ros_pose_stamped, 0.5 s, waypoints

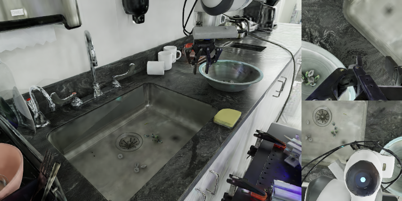R 446 -100 271, 0 1 -100, 81 58 0, 39. Camera 193 590 572, 50 -69 -52, -82 -57 -3
pose: {position: {x: 0.4463, y: -0.0998, z: 0.2706}, orientation: {x: -0.458, y: -0.889, z: -0.004, w: 0.002}}
gripper: {position: 0.0392}

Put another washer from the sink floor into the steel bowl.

pose: {position: {x: 0.5336, y: 0.0745, z: 0.2017}, orientation: {x: -0.465, y: -0.885, z: 0.001, w: 0.002}}
gripper: {position: 0.0401}
